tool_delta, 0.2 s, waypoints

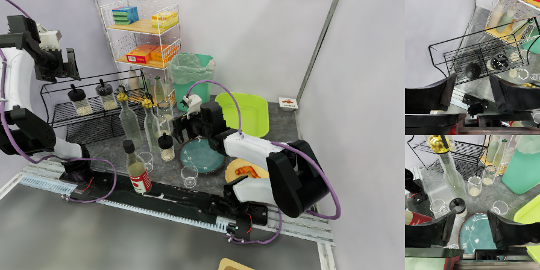R -79 511 597, -70 24 67, 69 -1 72, 83. L -517 359 710, -10 60 79, 99 0 13, 83. Camera 682, 0 68 73, 100 0 0

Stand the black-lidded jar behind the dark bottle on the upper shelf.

R456464486512498496501 L500500500500500500501
